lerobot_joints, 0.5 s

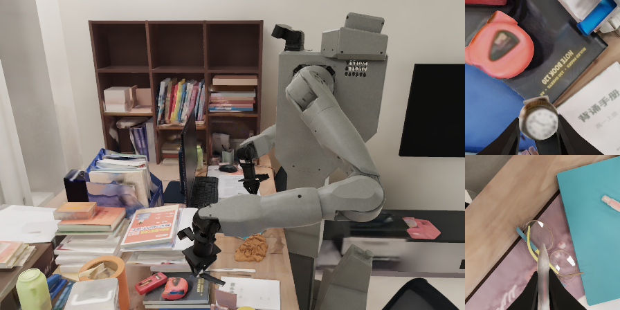R joints -31 -37 79 115 33 -8 81, 247 15 106, -29 15 -95, 42 91 2, 9. L joints -49 38 40 -105 -9 39 64, 222 622 131, 22 -11 -97, -41 -91 1, 33. Camera -221 1412 849, 36 -87 -34, -92 -38 0
{"right_j1.pos": -31.1, "right_j2.pos": -36.9, "right_j3.pos": 78.6, "right_j4.pos": 114.6, "right_j5.pos": 33.2, "right_j6.pos": -7.7, "right_j7.pos": 81.3, "right_grip.pos": 10, "left_j1.pos": -48.9, "left_j2.pos": 37.6, "left_j3.pos": 40.0, "left_j4.pos": -104.7, "left_j5.pos": -9.1, "left_j6.pos": 39.3, "left_j7.pos": 64.3, "left_grip.pos": 36}

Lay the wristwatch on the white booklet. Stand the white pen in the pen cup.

{"right_j1.pos": -25.8, "right_j2.pos": -55.4, "right_j3.pos": 59.5, "right_j4.pos": 115.4, "right_j5.pos": 10.0, "right_j6.pos": -11.8, "right_j7.pos": 71.6, "right_grip.pos": 0, "left_j1.pos": -52.8, "left_j2.pos": 20.0, "left_j3.pos": 36.8, "left_j4.pos": -114.6, "left_j5.pos": -19.8, "left_j6.pos": 36.4, "left_j7.pos": 61.7, "left_grip.pos": 27}
